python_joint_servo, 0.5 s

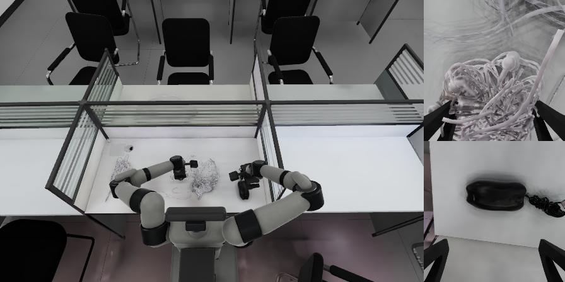R joints -98 65 -114 -113 14 20 -46, 305 -251 152, 0 1 -100, 99 16 0, 89. L joints -45 41 -68 -106 -5 63 -52, 408 130 37, 0 0 -100, -98 -18 0, 73. Camera -199 -37 1302, 55 -2 -83, -2 -100 1
right.servo_j([-1.708, 1.133, -1.995, -1.972, 0.244, 0.355, -0.807])
right.gripper.move(0.089)
left.servo_j([-0.783, 0.708, -1.186, -1.846, -0.086, 1.103, -0.911])
left.gripper.move(0.073)

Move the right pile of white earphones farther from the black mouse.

right.gripper.move(0.090)
left.servo_j([-0.842, 0.733, -1.191, -1.883, -0.062, 1.136, -0.946])
left.gripper.move(0.066)
